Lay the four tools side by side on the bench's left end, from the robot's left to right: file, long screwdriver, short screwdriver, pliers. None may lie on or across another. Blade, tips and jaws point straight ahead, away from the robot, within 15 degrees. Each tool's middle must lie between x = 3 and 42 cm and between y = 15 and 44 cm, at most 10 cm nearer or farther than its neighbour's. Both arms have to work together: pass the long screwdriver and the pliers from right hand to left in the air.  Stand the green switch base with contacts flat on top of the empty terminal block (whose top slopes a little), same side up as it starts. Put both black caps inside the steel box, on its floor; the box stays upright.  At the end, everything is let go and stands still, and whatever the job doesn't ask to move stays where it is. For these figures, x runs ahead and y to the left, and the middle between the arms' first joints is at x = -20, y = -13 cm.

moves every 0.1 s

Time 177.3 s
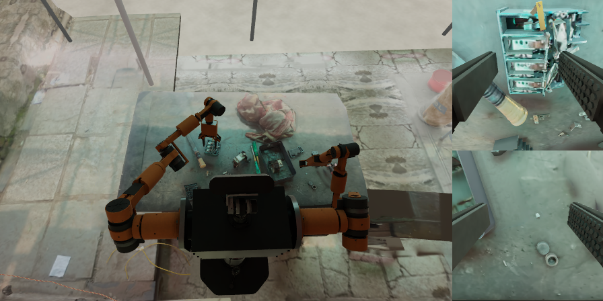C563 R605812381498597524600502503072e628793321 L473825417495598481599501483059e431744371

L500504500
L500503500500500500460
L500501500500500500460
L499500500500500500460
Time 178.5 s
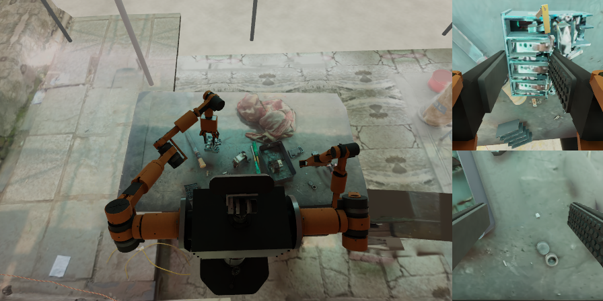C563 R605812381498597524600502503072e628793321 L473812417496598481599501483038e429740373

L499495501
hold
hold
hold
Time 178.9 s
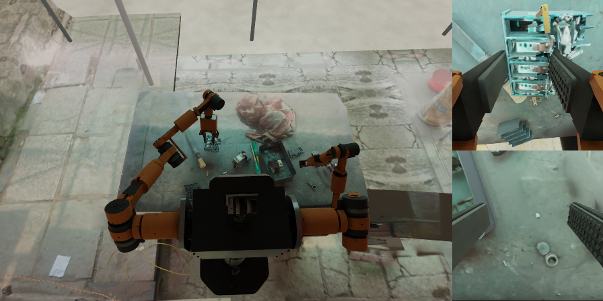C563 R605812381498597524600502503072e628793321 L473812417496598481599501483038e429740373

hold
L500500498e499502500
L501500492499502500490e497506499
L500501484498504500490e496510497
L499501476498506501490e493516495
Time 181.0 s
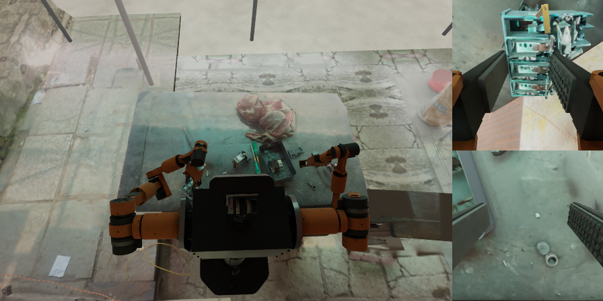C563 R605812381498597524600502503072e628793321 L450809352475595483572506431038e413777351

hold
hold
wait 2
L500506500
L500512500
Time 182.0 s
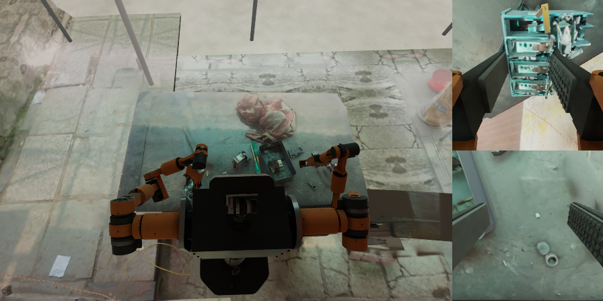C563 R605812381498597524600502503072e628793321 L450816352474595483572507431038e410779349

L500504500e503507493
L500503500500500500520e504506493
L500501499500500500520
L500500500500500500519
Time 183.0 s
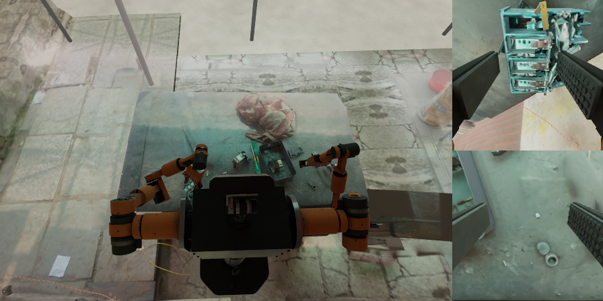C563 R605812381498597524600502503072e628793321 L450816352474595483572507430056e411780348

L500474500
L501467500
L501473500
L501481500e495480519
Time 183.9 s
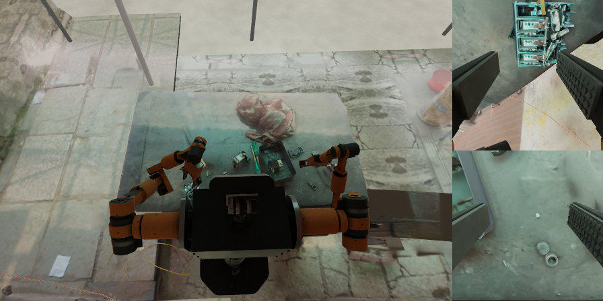C563 R605812381498597524600502503072e628793321 L450802353474595483572507431056e415773355

L516509516502481497500e497500500
L527517535506465495500e495499501
L530524556509453494500e493499501
L522527576512448495500e493499501
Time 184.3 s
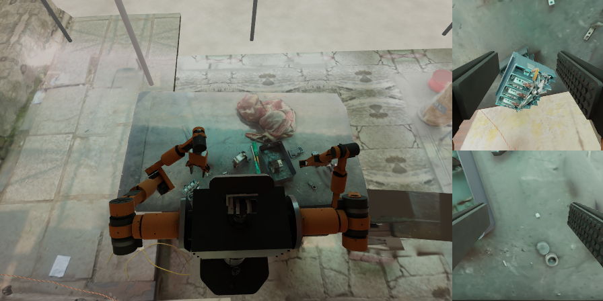C563 R605812381498597524600502503072e628793321 L460810371491598483598506481056e413773355

L508527587513449496500e493498501
L494525585513455497500e493499501
L486521571511465499500e495499500
L487512544507479500500e498499501
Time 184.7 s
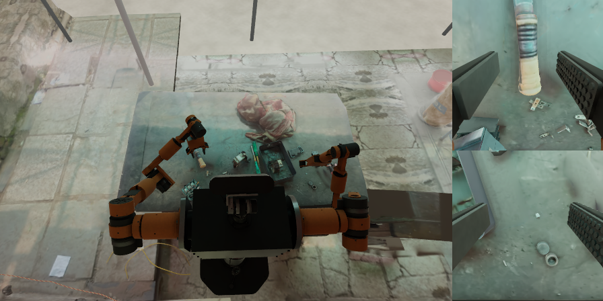C563 R605812381498597524600502503072e628793321 L457820402499600498592501540056e410772355

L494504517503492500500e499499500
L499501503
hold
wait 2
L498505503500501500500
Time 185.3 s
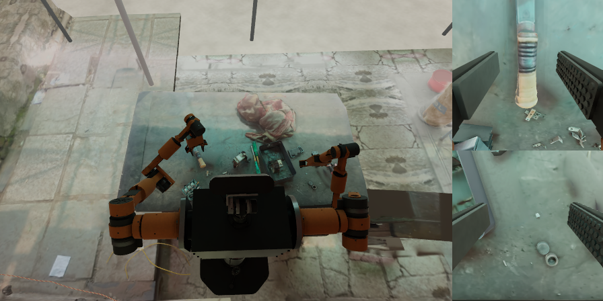C563 R605812381498597524600502503072e628793321 L456821405500600500590501543056e410772355

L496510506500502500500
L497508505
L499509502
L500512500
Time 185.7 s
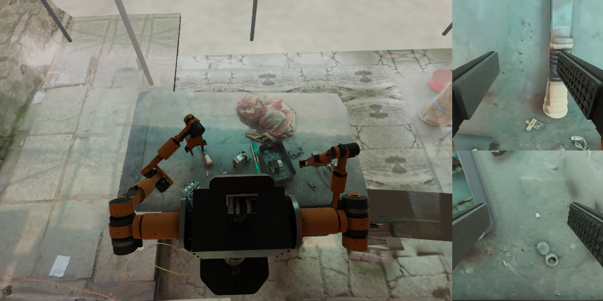C563 R605812381498597524600502503072e628793321 L455825407500600500591500542056e409772354

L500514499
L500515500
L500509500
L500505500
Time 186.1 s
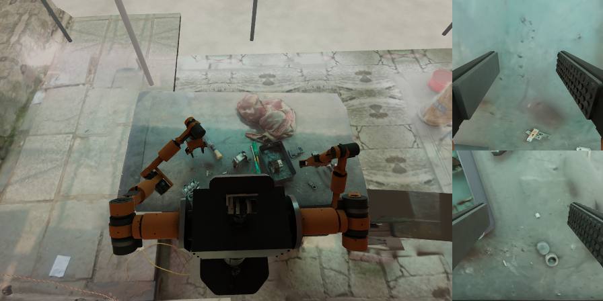C563 R605812381498597524600502503072e628793321 L455829407499600500591501542056e408774353

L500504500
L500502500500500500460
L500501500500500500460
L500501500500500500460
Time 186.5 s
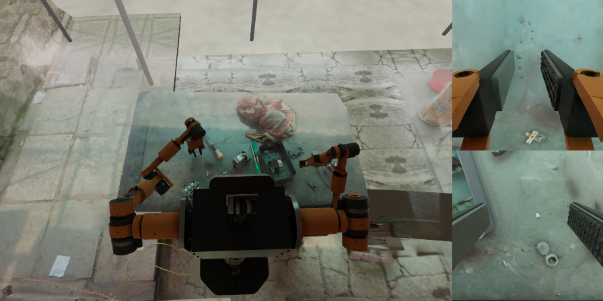C563 R605812381498597524600502503072e628793321 L455830407500600500591500542027e408774353

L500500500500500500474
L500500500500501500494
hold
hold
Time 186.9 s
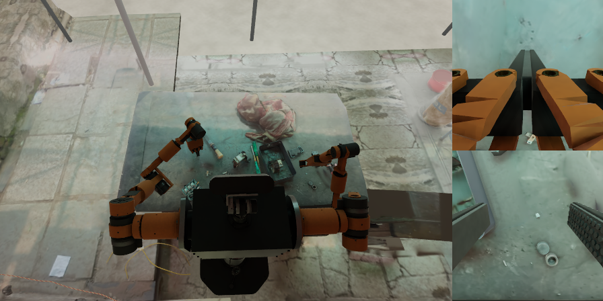C563 R605812381498597524600502503072e628793321 L455830407499600500591500542000e408774353

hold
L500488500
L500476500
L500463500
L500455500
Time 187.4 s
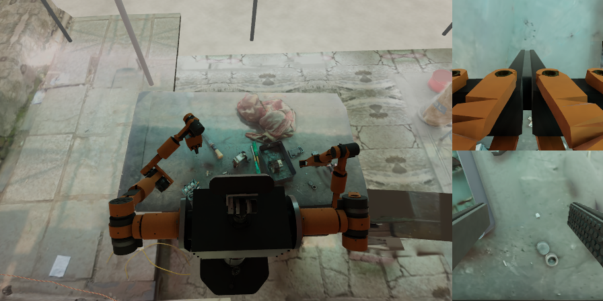C563 R605812381498597524600502503072e628793321 L454819407499600500591501542000e409771356

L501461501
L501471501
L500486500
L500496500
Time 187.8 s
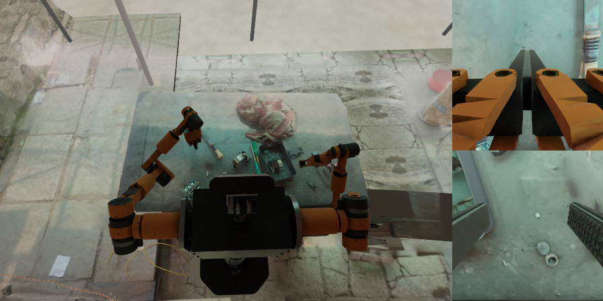C563 R605812381498597524600502503072e628793321 L454809407499600500591501542000e411766359

hold
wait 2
L500500500500500500540
L500500500500500500540
L500500500500500500540
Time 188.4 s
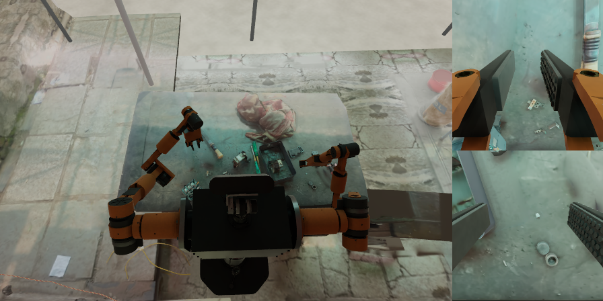C563 R605812381498597524600502503072e628793321 L454809407499600500591501542026e411766359

L500500500500500500540
L500500500500500500533
L500500500500500500522
L500500500500500500509
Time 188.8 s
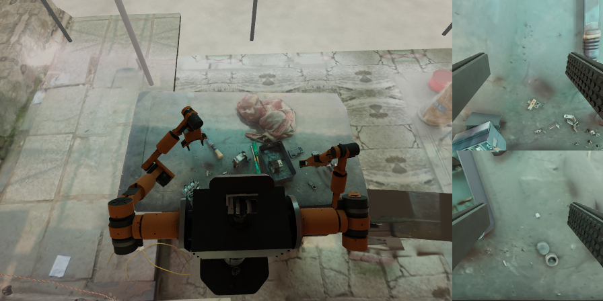C563 R605812381498597524600502503072e628793321 L454809407499600500591501542071e411766359

hold
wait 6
L506503503499498500500e504498501
L521511510499496499500e515495504
L537520517499493499500e526492506
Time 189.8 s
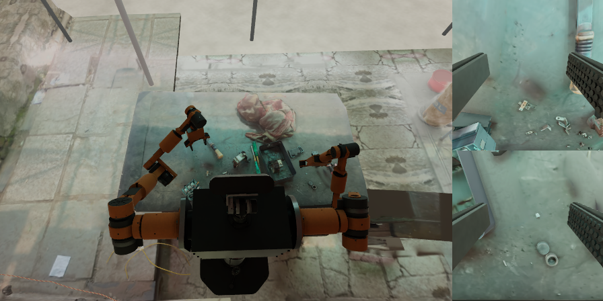C563 R605812381498597524600502503072e628793321 L458812409500600499590501544071e413766360

L546525521500491500500e534488507
L546525521501492500500e535486506
L537521517501493501500e530487505
L523513510501496501500e520491503
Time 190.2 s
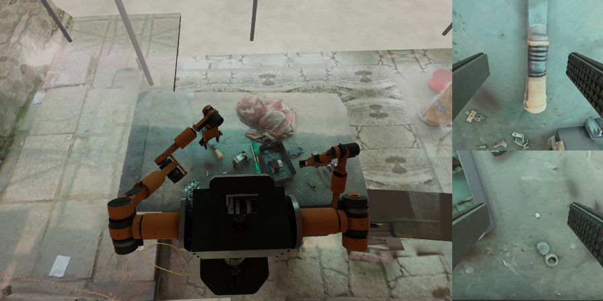C563 R605812381498597524600502503072e628793321 L476823418499600499583501556071e427760363

L509504504e508496501
hold
hold
hold
hold
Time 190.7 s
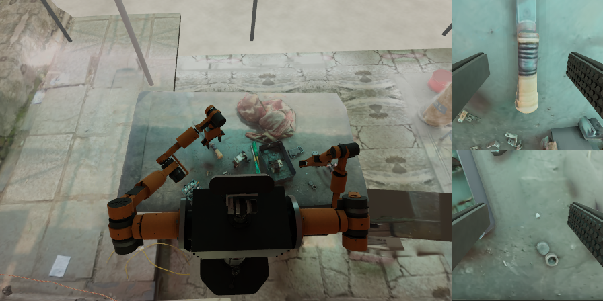C563 R605812381498597524600502503072e628793321 L478823418499600500583501556071e429760363

L498501504500498500484
L496502506500496500484
L497507504500498500488
L499512501e493498503
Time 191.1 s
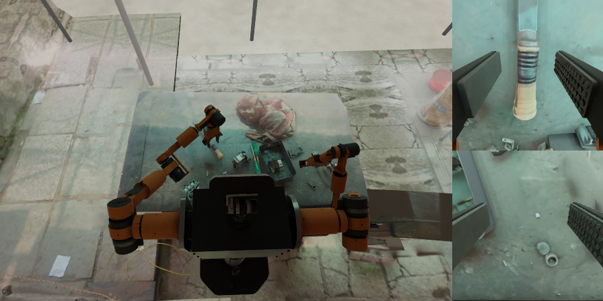C563 R605812381498597524600502503072e628793321 L477825420499600500581501558053e429759364

L500514500e492498503
L499514500
L500508500
L500505500
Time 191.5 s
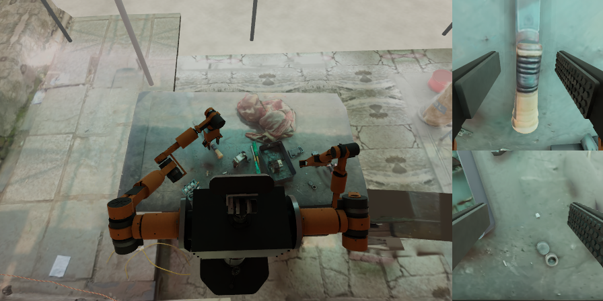C563 R605812381498597524600502503072e628793321 L477829420499600500581501558054e427759364

L500505500
L500503500500500500460
L500501500500500500460e497496503
L501500500500500500460e497496503
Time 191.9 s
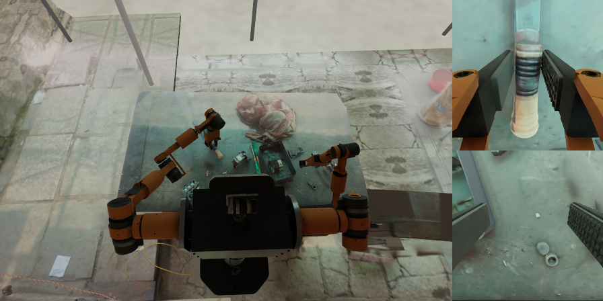C563 R605812381498597524600502503072e628793321 L477831420499600500581501558027e426759364

L500499500500500500474
L500499501500500500474
L500500500500500500474
L500486500
L500472500
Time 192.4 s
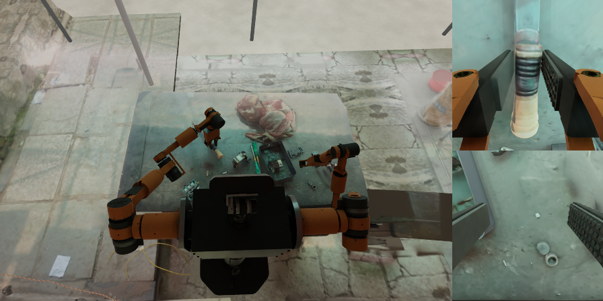C563 R605812381498597524600502503072e628793321 L477827420499600499581501558027e426757365

L500457501
L500448501
L501444501
L500444501
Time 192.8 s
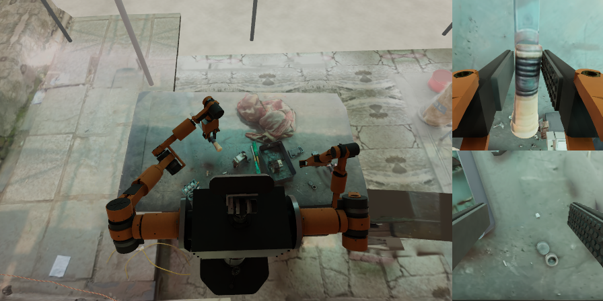C563 R605812381498597524600502503072e628793321 L476806420499600499581501559027e426749369

L500456501e496471513
L501466501e495474511
L500482501
L500494501
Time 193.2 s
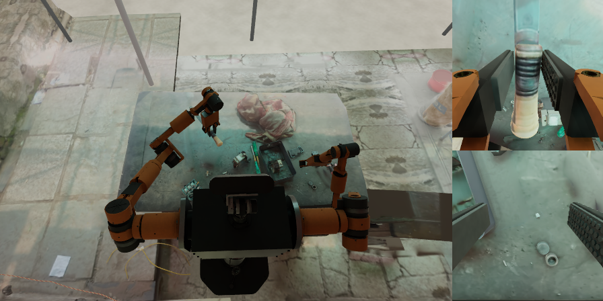C563 R605812381498597524600502503072e628793321 L477794421499600500581501558027e425741373

hold
hold
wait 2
L495504500499500499490e495504499
L482513500498502498490e482513497
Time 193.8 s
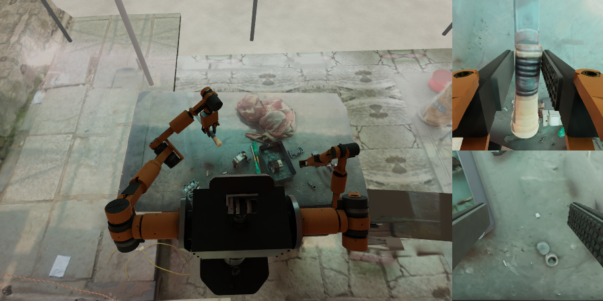C563 R605812381498597524600502503072e628793321 L475795420500600499582500558027e422743372

L464525499497505496490e464524493
L446536496497507495490e447534487
L429543491497507494490e434539478
L416544485498509495490e425539469
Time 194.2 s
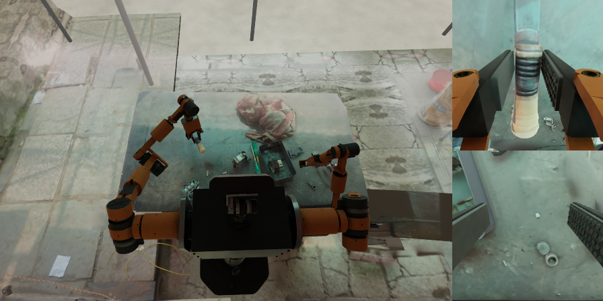C563 R605812381498597524600502503072e628793321 L451810417508600495588496547027e400755364

L406542479500510496490e421535460
L401536472501512498490e418528451
L399528466503513501490e421517446
L403519462503514503490e425507443
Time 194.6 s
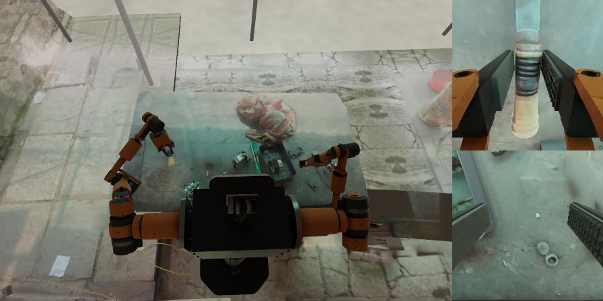C563 R605812381498597524600502503072e628793321 L411824403509600496596493528027e369765344

L412508461503515504490e434496446
L425500464503515505490e444489452
L440496469503513506490e456486460
L457495477502510505490e469487471
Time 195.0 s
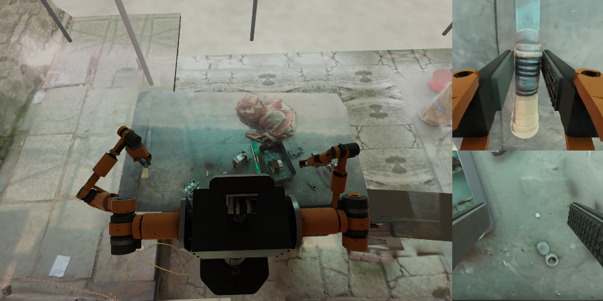C563 R605812381498597524600502503072e628793321 L385824389502600498600498509027e349762326

L476496486501506503490e483491483
L491498495e493496494
L498500499
hold
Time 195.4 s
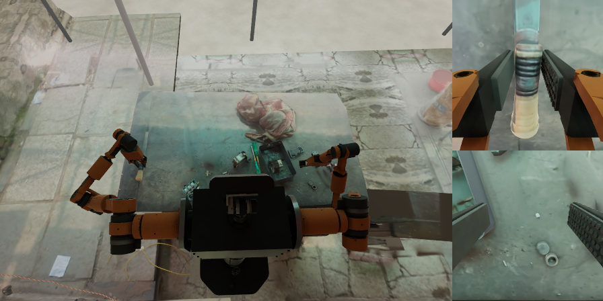C563 R605812381498597524600502503072e628793321 L379823386499600499600501504027e345760321

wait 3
L500506500
L500512500
L500514500
L500514500
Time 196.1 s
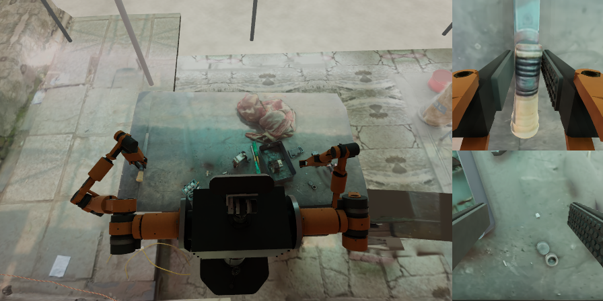C563 R605812381498597524600502503072e628793321 L378827386499600499600501504027e345761320

L500510500
L500506500
L500505500
L500503500500500500525
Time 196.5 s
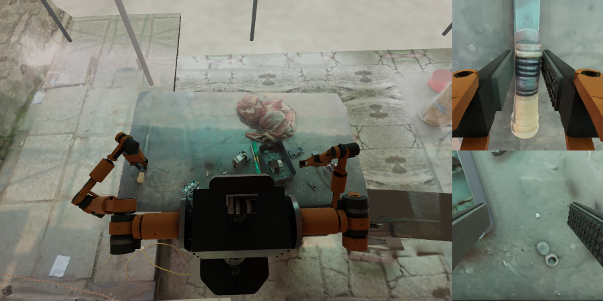C563 R605812381498597524600502503072e628793321 L378830386499600499600501504027e345762319

L500501500500500500525
L500500500500500500524
L500500500500500500508
hold
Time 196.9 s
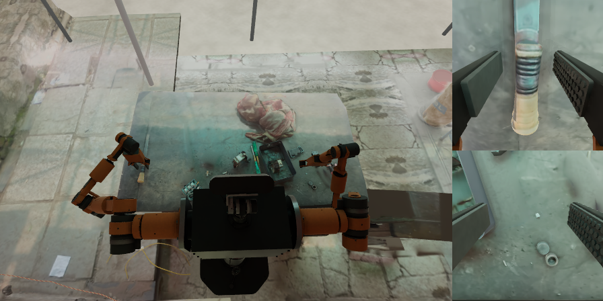C563 R605812381498597524600502503072e628793321 L378830386499600499600501504050e345762319

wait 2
L500487500
L500474500
L500461500
L500452500
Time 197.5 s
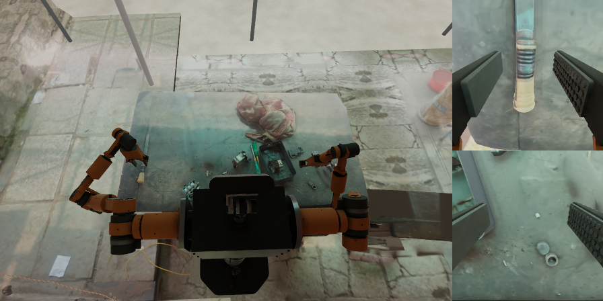C563 R605812381498597524600502503072e628793321 L379818386500600499600500504050e344758323

L499449501
L499448501
L500448501
L500448501
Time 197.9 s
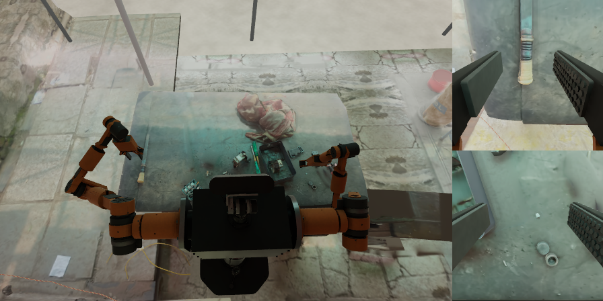C563 R605812381498597524600502503072e628793321 L379796386500600499600500504050e343748330

L500449501
L500449501
L500459501
L500469501
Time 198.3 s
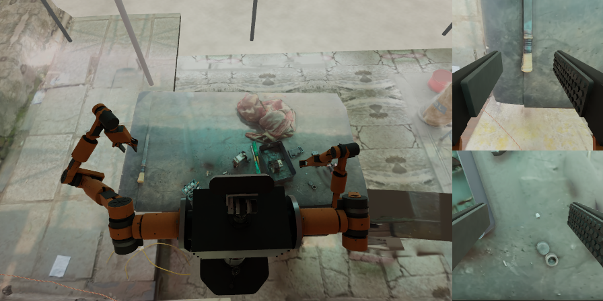C563 R605812381498597524600502503072e628793321 L379777386499600500600501504050e342739336

L500485500
L500495500
hold
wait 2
R504502502499498499500e506498500
